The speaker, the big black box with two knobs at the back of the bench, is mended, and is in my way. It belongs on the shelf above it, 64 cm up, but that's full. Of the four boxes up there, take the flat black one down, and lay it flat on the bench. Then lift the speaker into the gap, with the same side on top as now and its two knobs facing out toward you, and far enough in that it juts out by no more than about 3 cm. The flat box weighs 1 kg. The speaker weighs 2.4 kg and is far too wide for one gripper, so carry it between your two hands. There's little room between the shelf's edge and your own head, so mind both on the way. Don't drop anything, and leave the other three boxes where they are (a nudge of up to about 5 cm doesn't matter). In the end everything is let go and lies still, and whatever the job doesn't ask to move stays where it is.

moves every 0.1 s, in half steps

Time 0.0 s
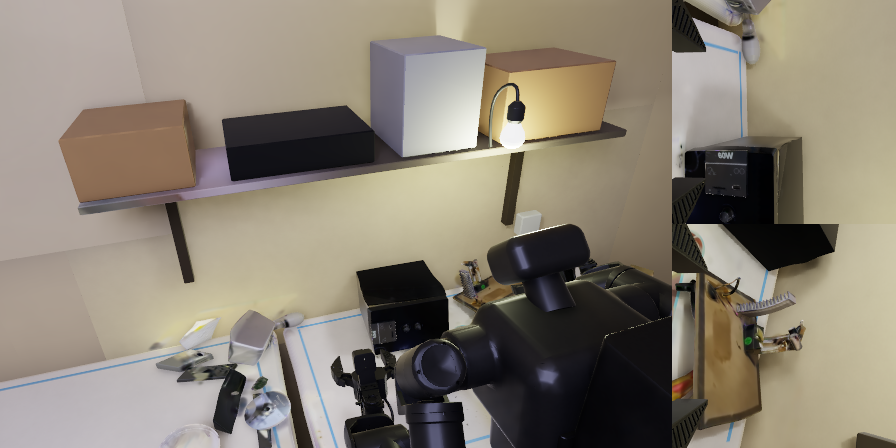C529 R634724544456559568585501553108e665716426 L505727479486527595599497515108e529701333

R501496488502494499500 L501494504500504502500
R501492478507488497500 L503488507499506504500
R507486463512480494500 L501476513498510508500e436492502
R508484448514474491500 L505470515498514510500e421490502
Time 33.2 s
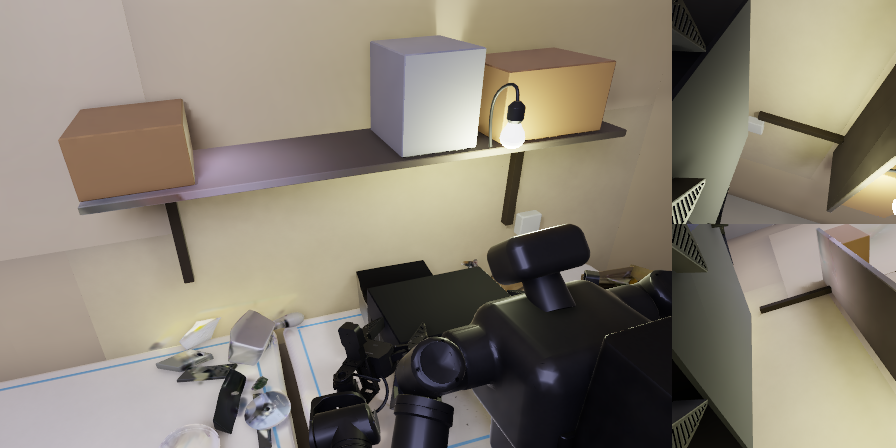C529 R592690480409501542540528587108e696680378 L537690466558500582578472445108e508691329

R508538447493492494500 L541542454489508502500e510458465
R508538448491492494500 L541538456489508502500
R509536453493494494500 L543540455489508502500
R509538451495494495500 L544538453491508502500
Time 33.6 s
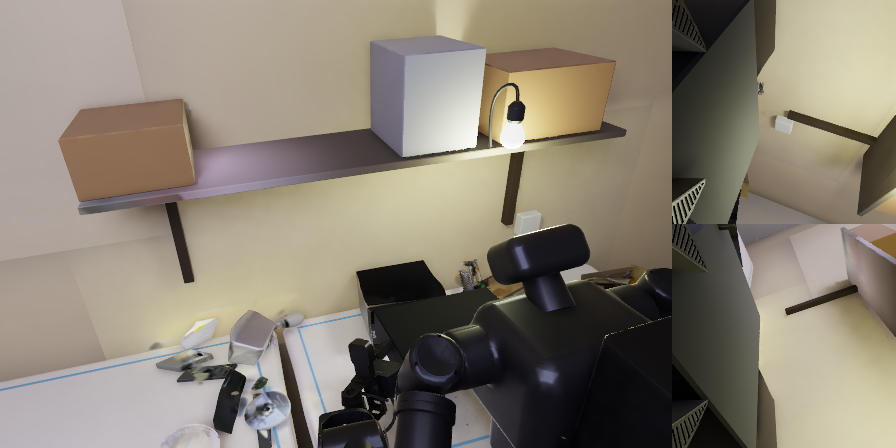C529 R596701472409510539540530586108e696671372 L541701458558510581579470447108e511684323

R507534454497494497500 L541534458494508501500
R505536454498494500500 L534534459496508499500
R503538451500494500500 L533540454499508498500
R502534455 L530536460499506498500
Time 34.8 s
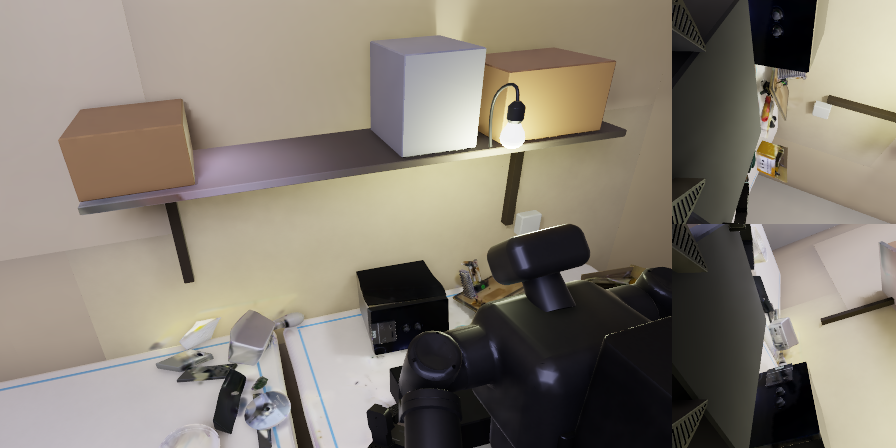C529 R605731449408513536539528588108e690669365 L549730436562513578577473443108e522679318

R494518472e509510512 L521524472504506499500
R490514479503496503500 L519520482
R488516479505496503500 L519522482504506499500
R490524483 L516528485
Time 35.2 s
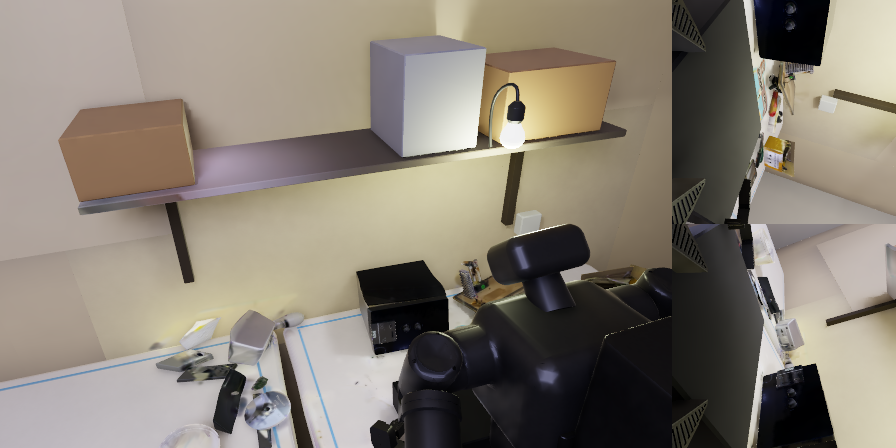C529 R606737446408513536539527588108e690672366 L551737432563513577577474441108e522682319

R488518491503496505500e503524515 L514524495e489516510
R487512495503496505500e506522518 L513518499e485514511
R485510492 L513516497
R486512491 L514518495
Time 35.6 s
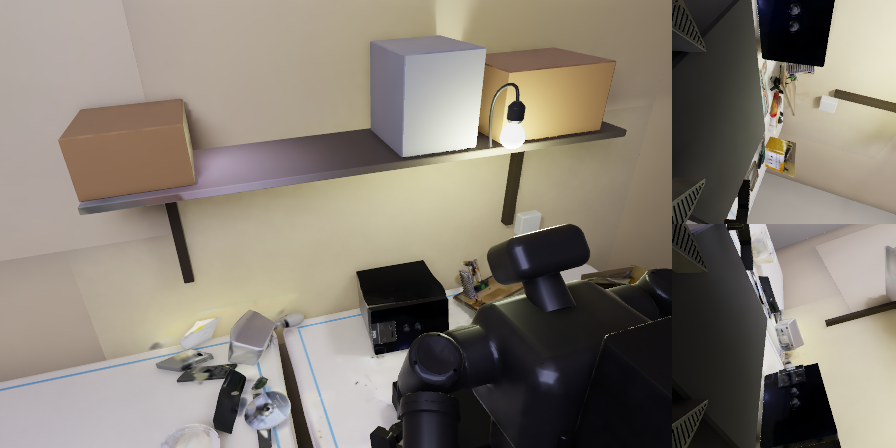C529 R606741446408511537538526589108e690676368 L551740432563511577577475441108e521685321

R490514491 L512520493497502497500
R492516490496498499500 L510520492
R492516490 L510520492494502499500
R494512490e508502510 L506518491494502499500e487498501
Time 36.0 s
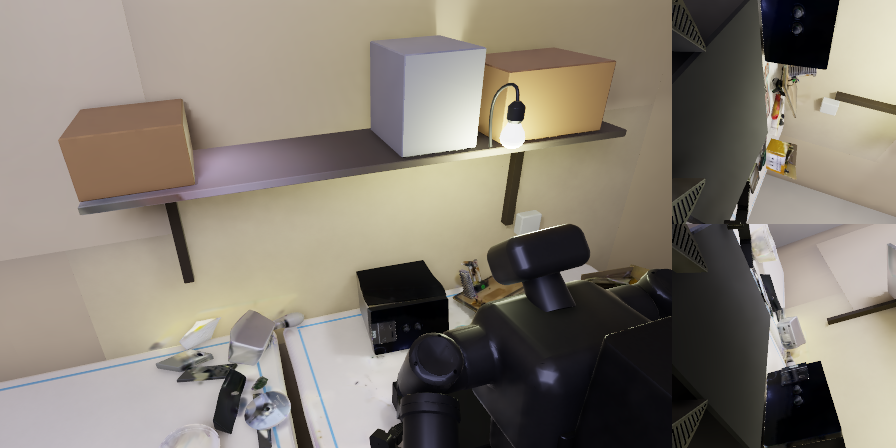C529 R606743447408512537539526588108e690677369 L550742432562511577577474442108e521686322

R498512491496500499500e510502511 L504516491e487498501
R496508491 L504512491
R496502493 L506506493
R495500495 L507504496
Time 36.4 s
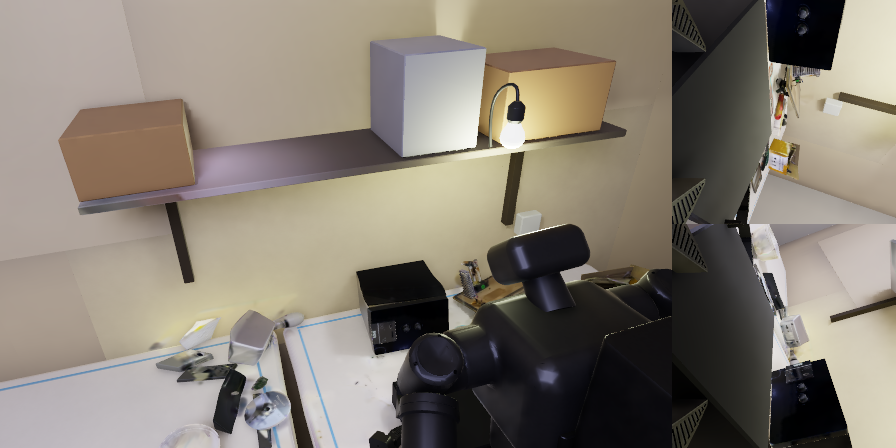C529 R606744446408513537540527588108e691677370 L550744432563512577577474442108e520686322

R495500495 L505504495
R495500495 L505504495
R495498495 L505502497
R495498495 L505502497
R495498497 L503500497
R497498497 L502500499
R497498497
hold
R514486501 L485488494
R529474507502498500500 L469474491
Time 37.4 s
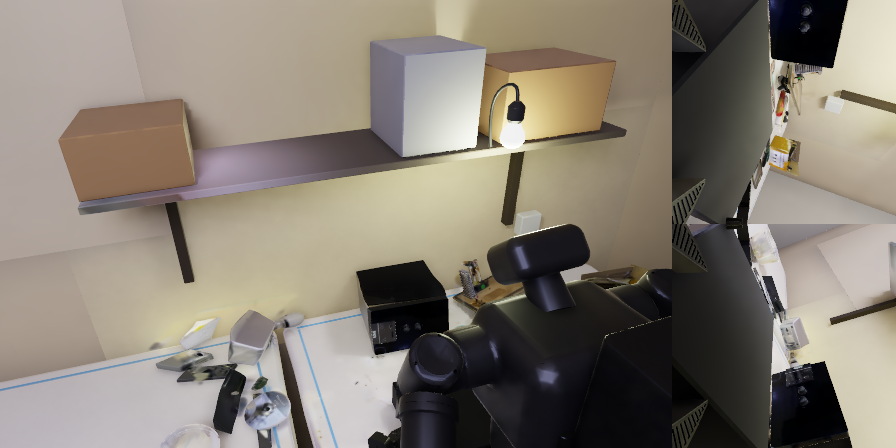C529 R607742445407513536538528588108e692675370 L550743430564512576576472441108e519685322

R526448531509498496500 L461448516506500510500
R514432553516500493500 L464430539509500514500
R498440561516500493500 L469436554511502513500
R489458563512500493500 L469454561510502511500
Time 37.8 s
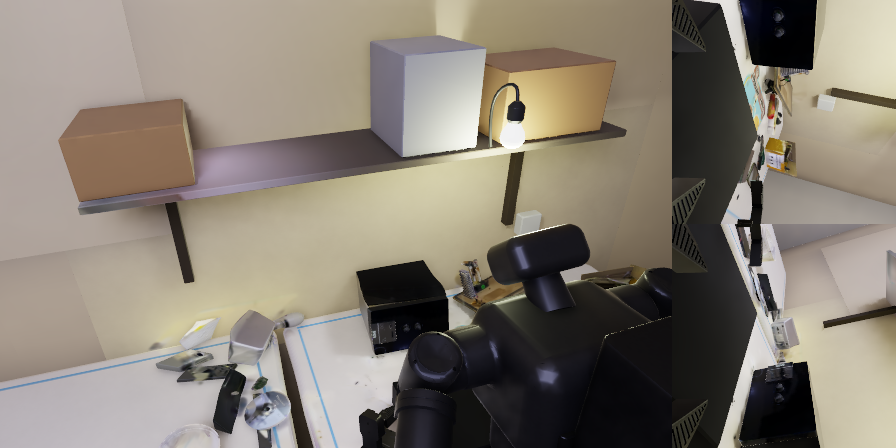C529 R607732453407513535537520591108e697671373 L544732437565514575576480438108e512682322

R485464562512500494500 L469462565510502511500
R479478565511502496500e496530516 L472474569508502510500
R474492568509504496500e490544516 L473488574506502508500
R471492573507506497500 L472490578506502508500
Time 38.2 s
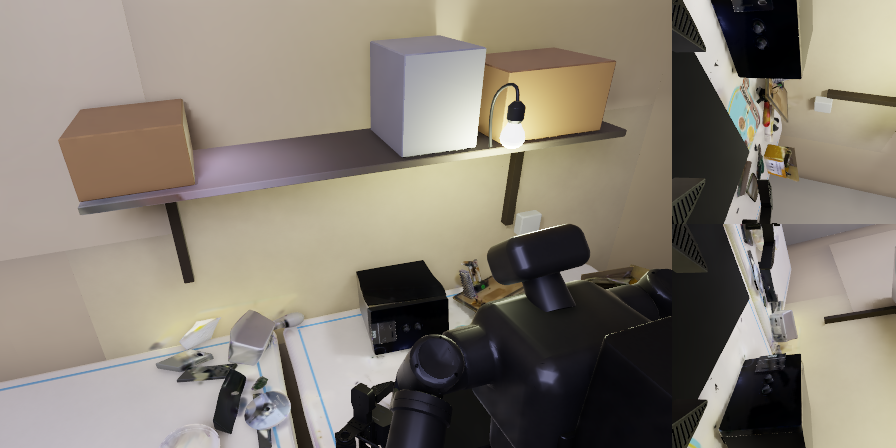C529 R602729465408515536538514592108e697677376 L540729450566515573575486435108e505688328

R480492551506504499500 L477494554505500505500
R478494548506504499500 L480494553505500503500
R474500560505506497500 L476500566503502505500
R468494568507504497500 L472494578505502505500
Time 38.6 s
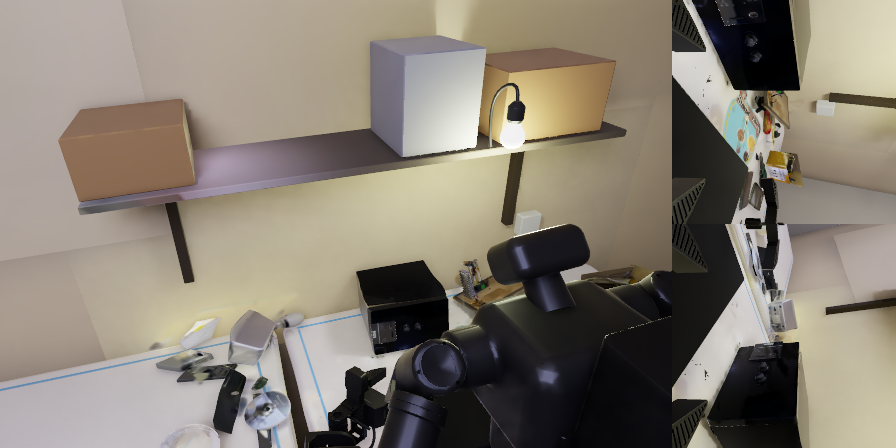C529 R596730474409516538540510591108e696684381 L537730461568516572573489433108e499694337

R478492550504504499500 L477492554
R478494550505504497500 L479496555503500505500
R471498561505504497500 L476498566503502505500
R467492570507504497500 L472492578507502506500
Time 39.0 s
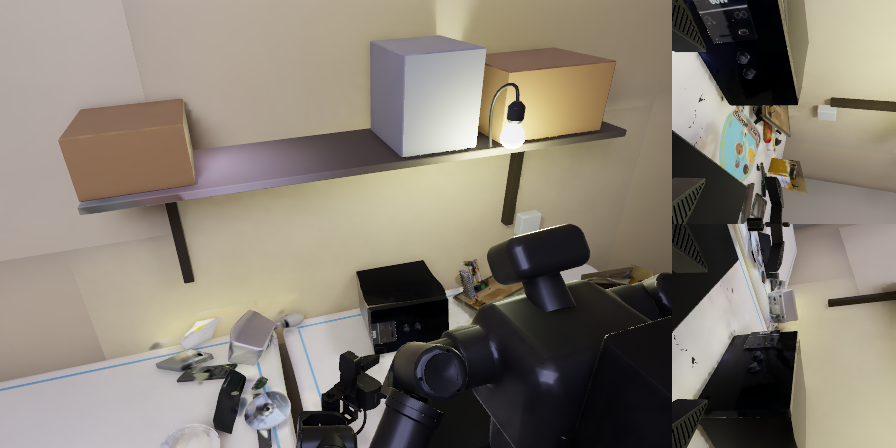C529 R590730484410518540541507591108e693692388 L534730473569517570572492431108e495700347

R480494551506504499500 L479494555505500503500
R480496551506504499500e477536528 L479494555503500505500
R473502564505504497500 L476498566503502505500
R467496572505506497500 L472492578507502506500
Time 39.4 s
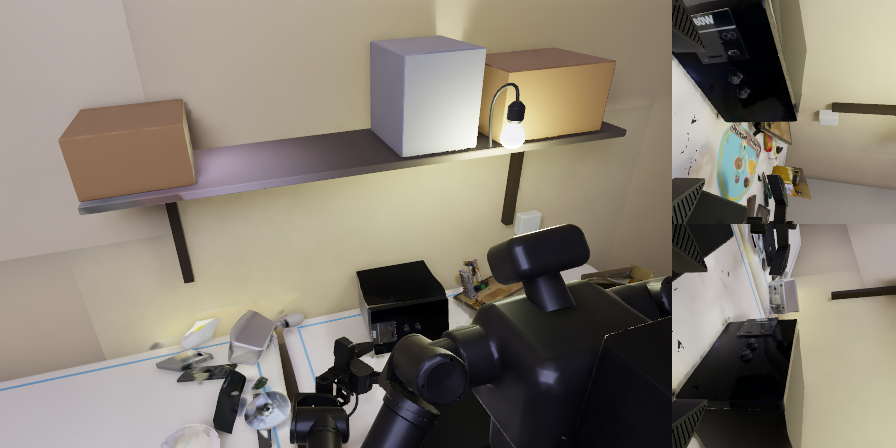C529 R584731493411519541542504591108e689700395 L530731484570518569570495429108e491705358

R480494553504504499500 L479494555
R478494550504504499500 L479494555503500503500
R473500564503506497500 L476498566503502505500
R468494568504504499500 L474492576505502505500
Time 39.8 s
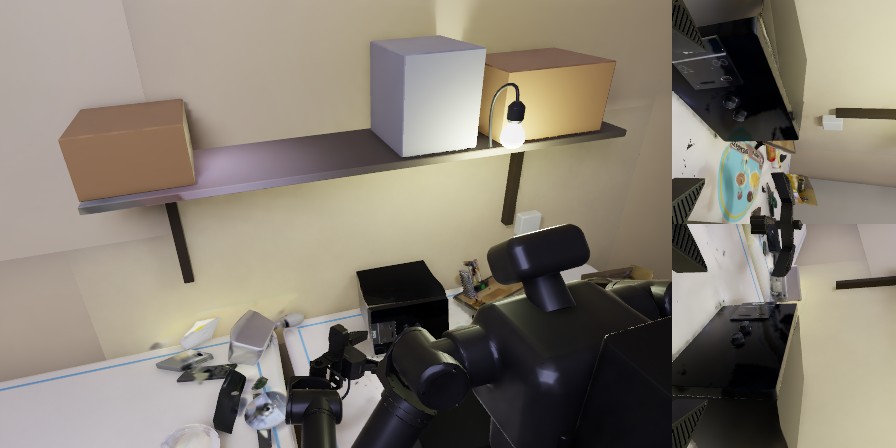C529 R578731503412520543544501590108e685706403 L527732496571520567569499427108e489708370

R480492553504504499500 L481490555
R483496545 L483490547504500501500
R484498543504504499500 L484494543503500503500
R486496542 L484492543505500503500
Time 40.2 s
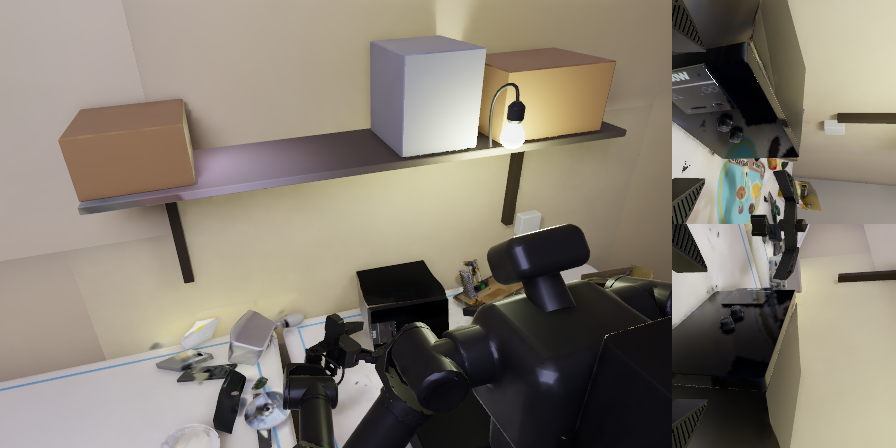C529 R573732511412521544544498590108e680710410 L524732504572521566567501426108e489709379

R490496535 L486492536
R493496531e478512513 L489492530
R496496526502504500500e481510510 L490492524
R498494524 L491490521504500501500
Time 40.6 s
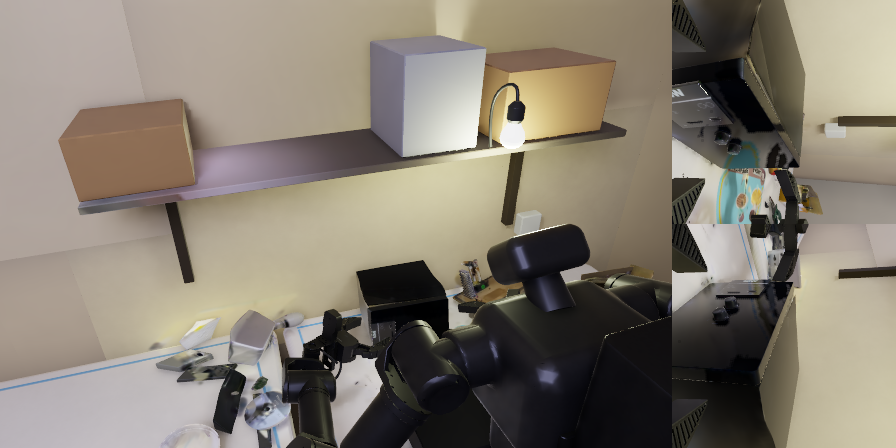C529 R571731514413520544545497589108e677712413 L523732508573521565567502425108e489710385

R499496522 L491490521
R497498522500504500500 L491490521
R497498522 L493492521
R500496518 L492492517
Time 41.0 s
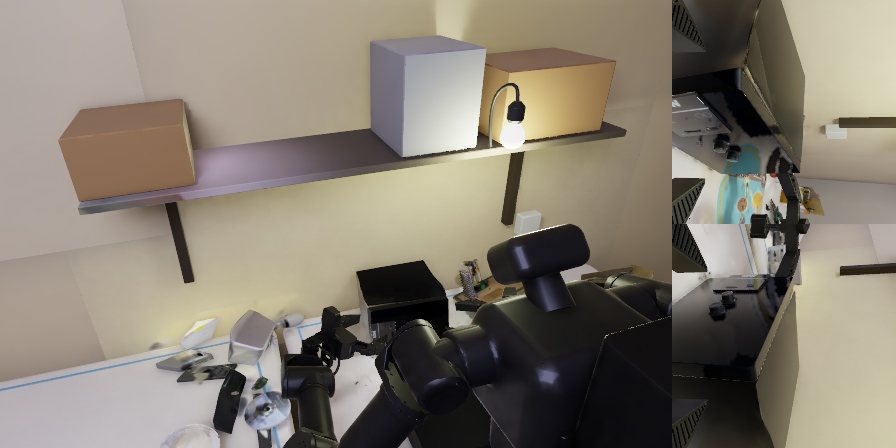C529 R569732517413521545545497589108e676713415 L522732511573521565566502425108e489710388

R503496515 L493490511
R504498511 L496490507
R504498509 L496490507
R506496510 L496492507
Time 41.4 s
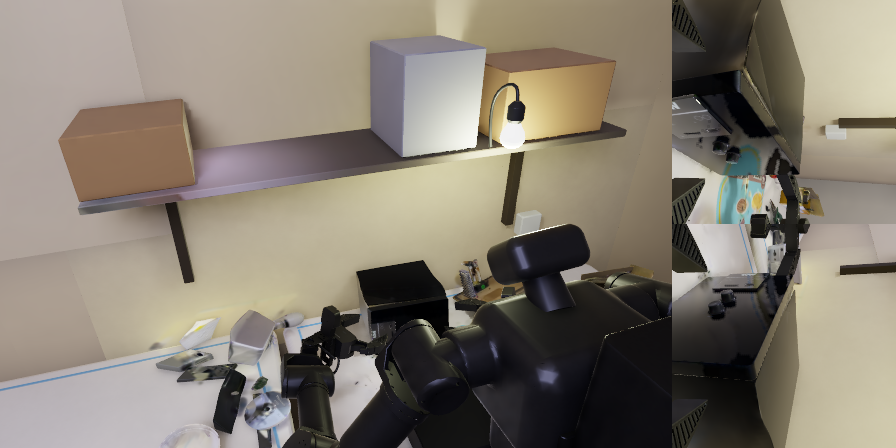C529 R569732517413521545545497589108e676713415 L522732512573521565566503425108e489710388

R506496510 L496492507
R506496510 L497494505
R503498507 L495494503
R501498504 L498496501
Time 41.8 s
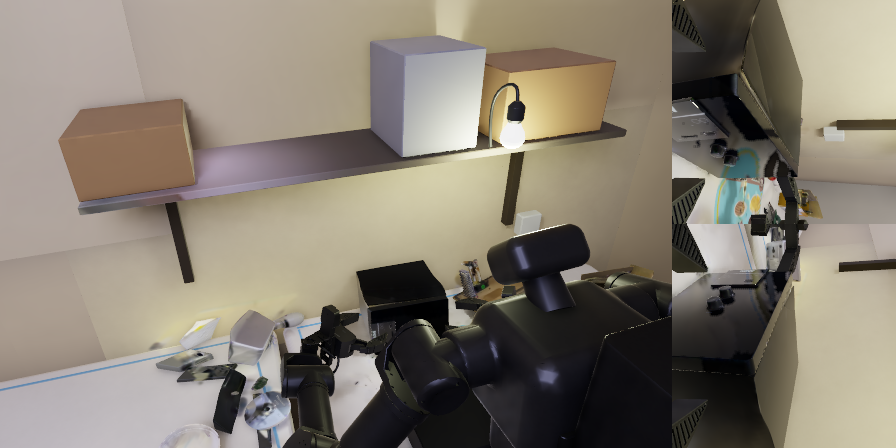C529 R569731518413521546546497589108e675713416 L522732512572521566567503426108e489710389

hold
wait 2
R497516505499500496500 L503516505497498503500
R493532511496502493500 L504532509495496505500
R487548511494502490500 L509548512490496506500
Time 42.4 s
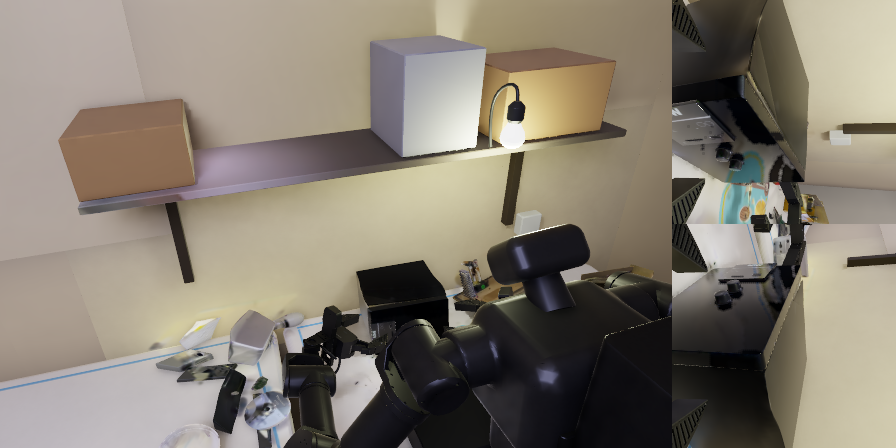C529 R569736520415524547547497588108e674713417 L522735514570524567568503427108e490710389

R485556513492502490500 L509560516488494507500
R484564515490504489500 L510564517488492509500
R482566516491504488500 L512570517486492509500
R480564514491504488500 L513566515488494507500
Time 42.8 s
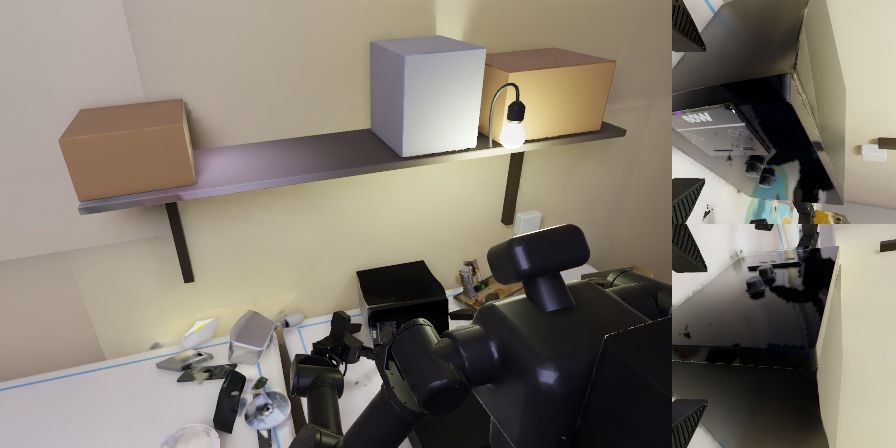C529 R567749524419534547550499587108e670715421 L524748518565534568572502431108e492712392

R482552514492502490500 L511558515488494507500
R488534507495500495500 L506538508491496504500
R490526506497502495500 L507528506495498503500
R489528504495502495500 L506532508495496505500
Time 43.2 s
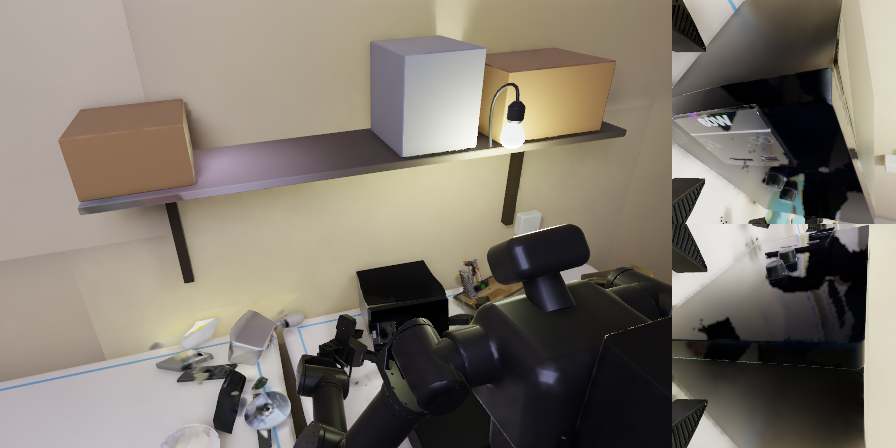C529 R565756526422540548552499586108e666716424 L525756520561540569575501433108e494713394

R487524501495500495500e499498520 L509528506495496503500
R485514501e504498519 L512516503
R484508496 L514510501
R485504494 L515506499
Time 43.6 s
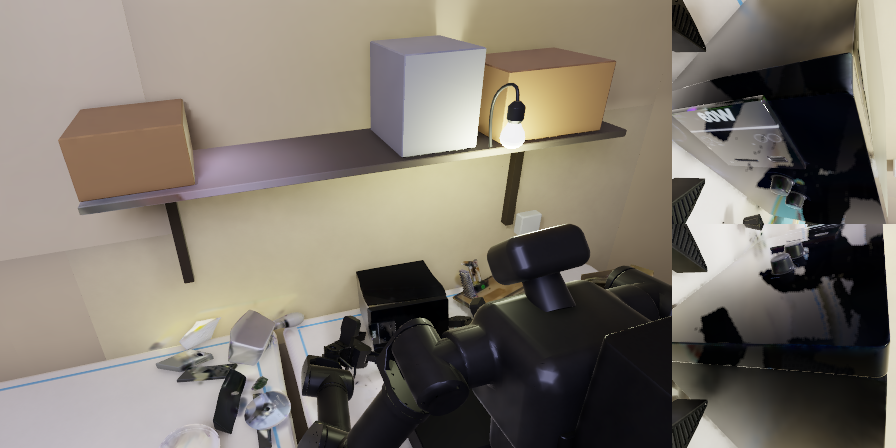C529 R563759527423542548553499585108e665716427 L527758521560541569576500435108e496713395

R482500490 L515502499498502501500
R479496485499496504500 L515502497498504500500
R478494480499494504500 L515498497
R476492480499494504500e506496508 L517498496
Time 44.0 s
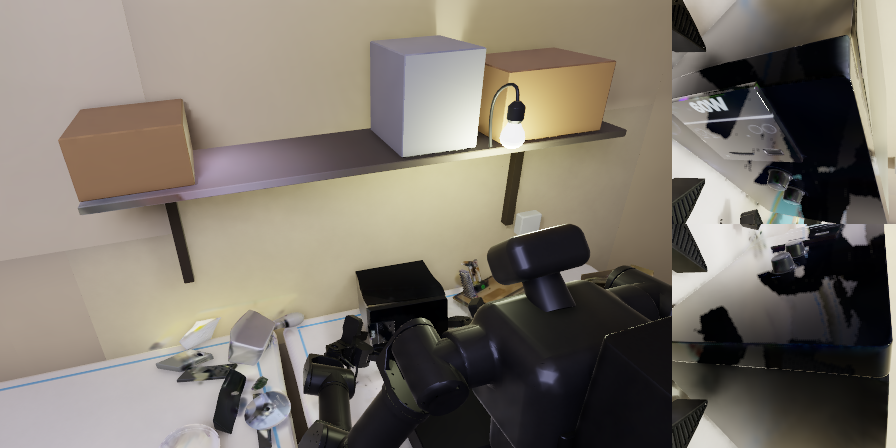C529 R562759527423542548553499585108e665716427 L528759521560542568575500434108e496713395

R476492480497494503500e506496508 L517498496
R476492480499494504500 L517498496
R476492480499494504500 L517498496
R476492478499494504500 L517498496
R476492478499494504500 L517498496
R476492478499494504500 L517498496
R476492480499494504500 L517498496
R476492480499494504500 L517498496
R476492478499494504500 L517498496
R476492478499494504500 L517498496
R476492478499494504500 L517498496
R476492480499494504500 L517498496
R476492480499494504500 L517498496
R479490475499494504500 L521496490500506498500
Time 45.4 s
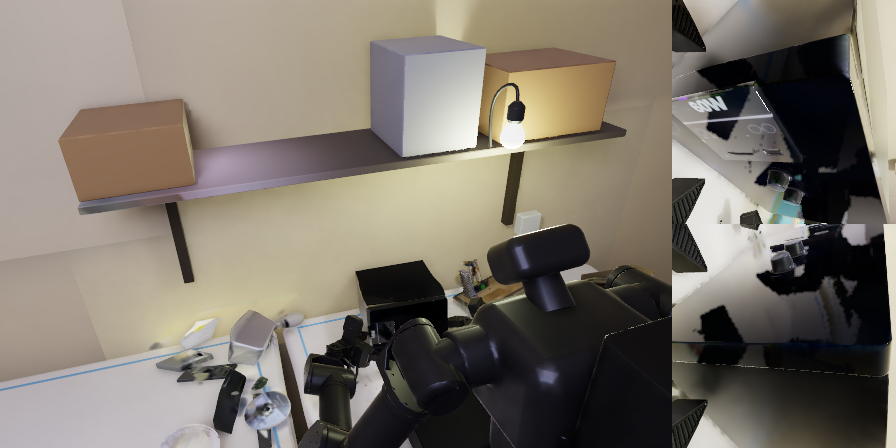C529 R562759527423542548553500585108e666716428 L528759521559542569576500435108e496714394

R483486469499492504500 L526492487503506497500
R486484464501490506500 L530490476503504497500
R486480462501488506500 L534486469503502497500
R489478460501486506500 L537482465503500497500
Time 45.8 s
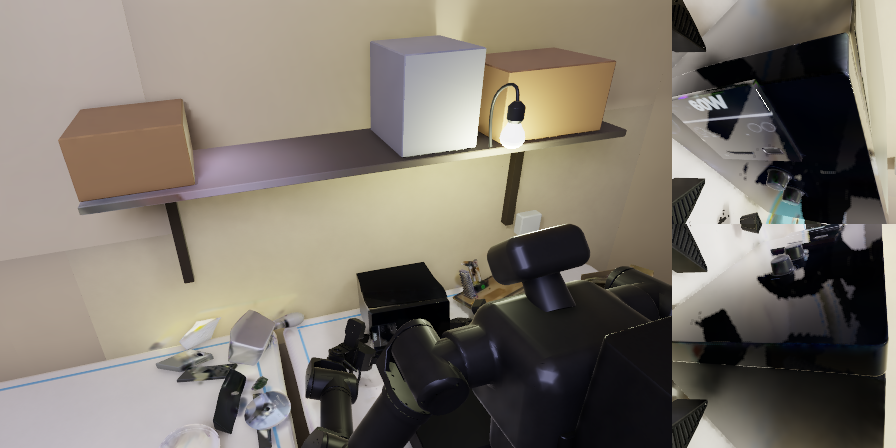C529 R564758524422542546550500586108e669715427 L530758517558542570577500436108e496714390

R489476460501486506500 L537480465503500497500
R488474462501486506500 L539478466503500497500
R489472460501486506500 L536474467503500495500
R489470460503486507500 L538472468505502495500
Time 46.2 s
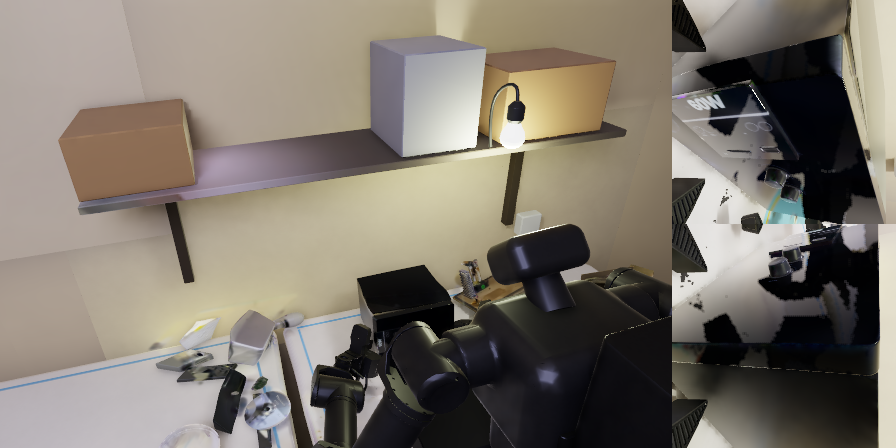C529 R566758519419542541545500589108e673713426 L532758511555542572579500439108e497714381

R486468462503486507500 L538472468505500495500
R486466464503486507500 L538468470505500495500
R486462464504486509500 L537466472507502496500
R483458467508488508500 L532462479511506498500
